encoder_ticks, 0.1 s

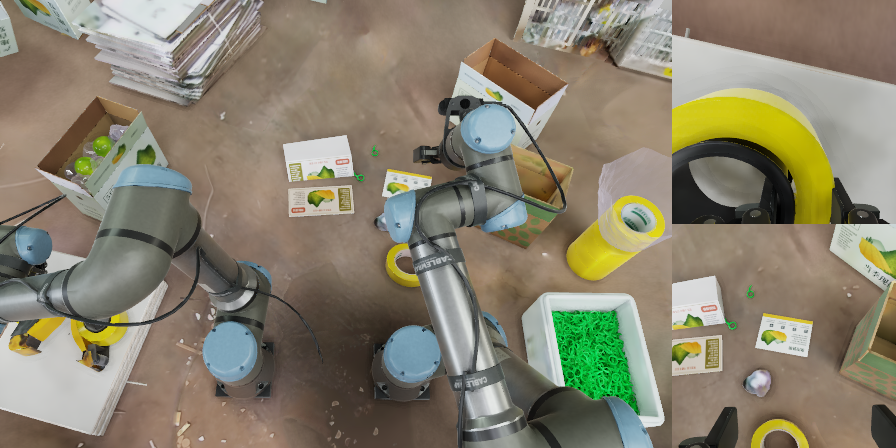R joints -74 -55 -112 -79 83 14, 371 -266 421, 46 -1 -89, 0 -100 1, 87. L joints -5 -102 -108 -62 91 -5, 175 711 134, 0 1 -100, 100 -1 0, 35. Camera -231 -43 1269, 46 1 -89, 1 -100 -1
1208,1426,775,1154,2998,2210,87,1990,889,822,1347,3080,1996,35

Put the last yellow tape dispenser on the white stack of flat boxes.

1208,1426,775,1154,2998,2210,88,1989,886,820,1349,3080,1996,0
